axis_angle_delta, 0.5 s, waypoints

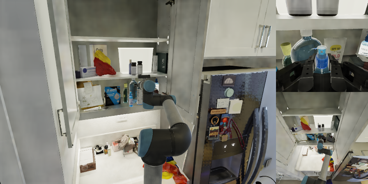R 671 -23 707, 97 -10 -21, -10 -99 0, 24. Camera -471 379 992, 91 -31 -27, -32 -95 0

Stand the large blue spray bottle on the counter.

position: 0.0 0.0 1.2; gripper: 0.0
